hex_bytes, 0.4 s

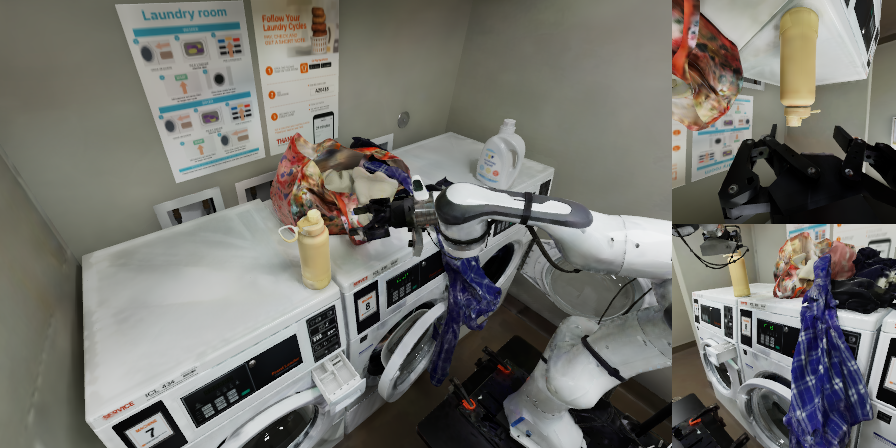R 41 494 676, -94 30 16, -16 2 -99, 88. Camera 752, 0 60 80, 100 0 0

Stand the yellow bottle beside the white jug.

7EC86A85B7A37F77D7006
